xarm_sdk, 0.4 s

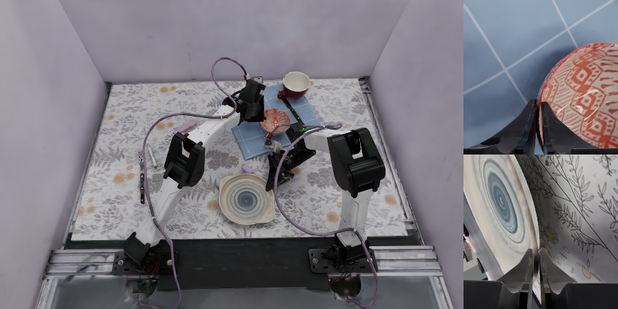R 243 -92 31, -26 77 -59, 28 -52 -81, 4. L 523 -79 61, 62 -34 -71, -19 -94 28, 4. Camera -179 13 943, 52 2 -86, -1 -100 -3
right.set_servo_cartesian([243.4, -92.3, 30.8, -126.0, -4.4, 22.2])
right.set_gripper_position(36)
left.set_servo_cartesian([523.2, -79.0, 60.8, 158.2, -40.1, 2.8])
left.set_gripper_position(40)

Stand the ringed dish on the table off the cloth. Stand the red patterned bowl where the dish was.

right.set_servo_cartesian([238.4, -93.4, 21.7, -126.3, -3.8, 22.4])
right.set_gripper_position(0)
left.set_servo_cartesian([522.1, -77.8, 54.8, 158.4, -39.9, 2.8])
left.set_gripper_position(0)
